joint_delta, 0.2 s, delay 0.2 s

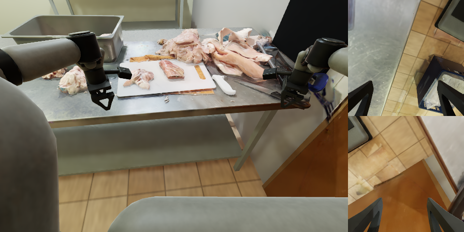R joints -50 56 -44 -88 -12 44 -79, 547 -362 80, 1 0 -100, 89 -46 1, 54. L joints -57 56 -54 -98 -4 55 -73, 525 299 91, 1 1 -100, -90 -44 -1, 77. Torso joints 706. Base. Camera 63 59 502, 69 -1 -73, 0 -100 2

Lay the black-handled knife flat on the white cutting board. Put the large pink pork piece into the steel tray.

L500500500500500500500499 B520503485
